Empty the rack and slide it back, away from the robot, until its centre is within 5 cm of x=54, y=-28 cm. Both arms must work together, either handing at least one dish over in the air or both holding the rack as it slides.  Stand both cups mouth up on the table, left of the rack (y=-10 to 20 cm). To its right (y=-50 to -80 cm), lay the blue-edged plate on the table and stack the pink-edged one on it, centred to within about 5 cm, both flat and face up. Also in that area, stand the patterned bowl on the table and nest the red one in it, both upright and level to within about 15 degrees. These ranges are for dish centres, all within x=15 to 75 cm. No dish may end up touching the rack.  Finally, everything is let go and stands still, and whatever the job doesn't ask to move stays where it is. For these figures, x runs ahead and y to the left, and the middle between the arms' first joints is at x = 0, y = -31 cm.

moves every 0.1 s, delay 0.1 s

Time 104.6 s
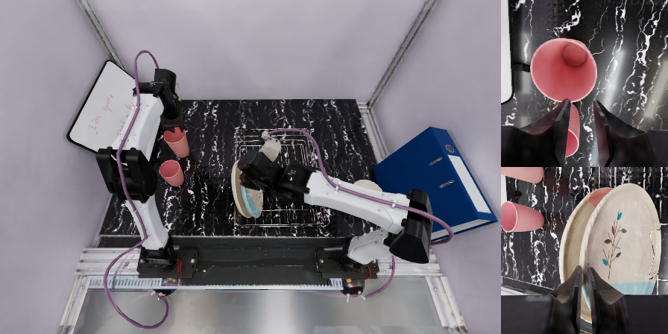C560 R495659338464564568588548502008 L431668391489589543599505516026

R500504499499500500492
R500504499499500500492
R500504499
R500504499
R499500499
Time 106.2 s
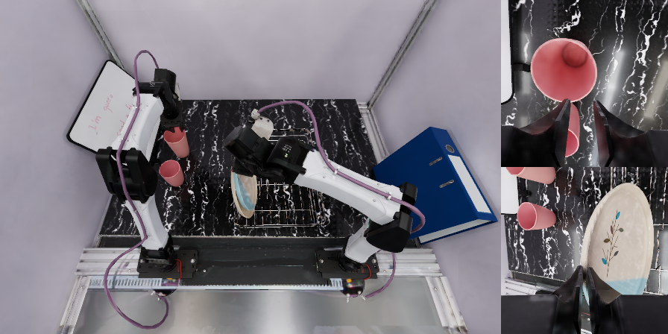C560 R490641339466568565590543502006 L431668391489589543599505516026

R538452522511490492494
R545459528513489489494
R539461524514489491494
R536461522515486492494
R535457521517485494494
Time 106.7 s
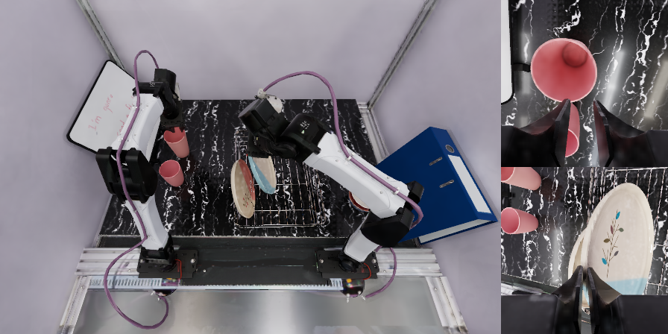C560 R502636348470571564595529512006 L431668391489589543599505516026

R532455519517485496494
R537455522519486495494
R538457523520485495494
R532459520519486496494
R533462523520485495494
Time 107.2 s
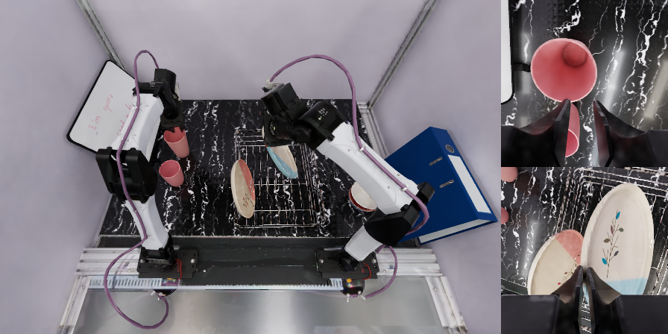C560 R515637357470572562595515528006 L431668391489589543599505516026

R532463525521485494494
R529463525521485495494
R531464527522485495494
R531465529523484494494
R530466529523483494494
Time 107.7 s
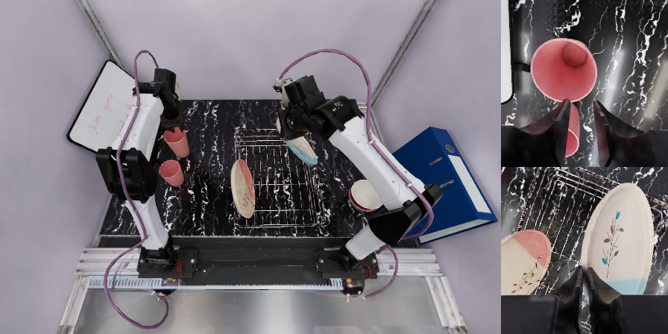C560 R528641366470574560591502542006 L431668391489589543599505516026

R531467530523483494494
R529467531524483494494
R528468532524483493494
R527470532525483493494
R527470534525482493494
